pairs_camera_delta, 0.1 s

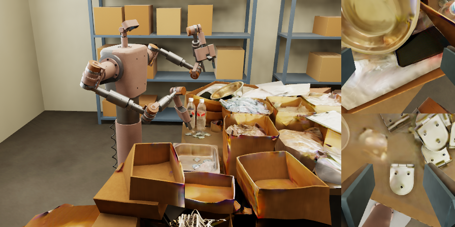R 125 91 2111, 37 81 45, 36 33 -88, 44. L 275 -322 2188, 27 93 26, -87 35 -35, 78. Camera 868, 0 -94 -34

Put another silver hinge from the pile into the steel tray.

R: position x=+5 y=+25 z=+6 rotation rx=-0.3 ry=+0.0 rz=+0.1 grip=-1 | L: position x=+0 y=+0 z=+0
